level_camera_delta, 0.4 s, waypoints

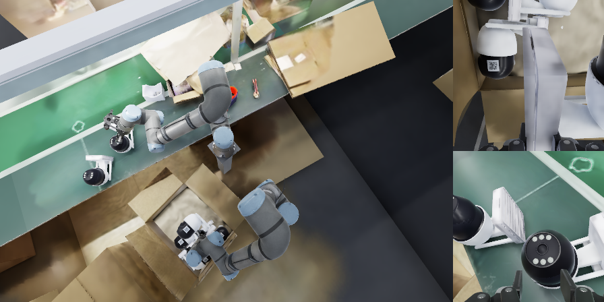R -615 1169 403, -58 81 -11, 5 17 98, 43. L -115 1427 -144, 14 95 27, -74 -8 67, 25. Camera 1419, 0 96 26, 100 0 0

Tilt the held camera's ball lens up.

R500500500500500500499 L513376510489500515475
